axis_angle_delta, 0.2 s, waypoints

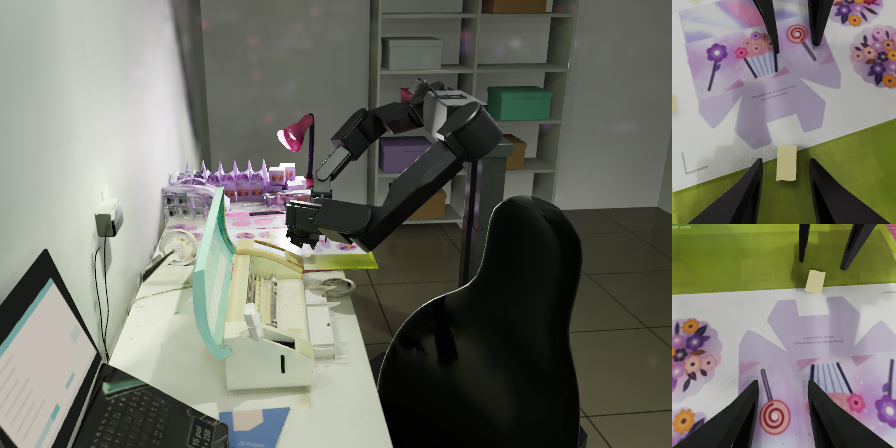R 368 -216 20, 10 72 -68, 100 -8 6, 38. L 414 -100 42, -14 -55 -83, -95 29 -3, 36. Camera 502 1789 805, -9 -94 -34, -100 9 0

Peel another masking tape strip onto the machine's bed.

right position: -0.5 -0.8 -1.1; rotation: -0.82 0.55 -0.17 2.4
left position: -0.2 0.0 -0.2; rotation: 0.10 0.98 0.18 0.3; gripper: 3.6
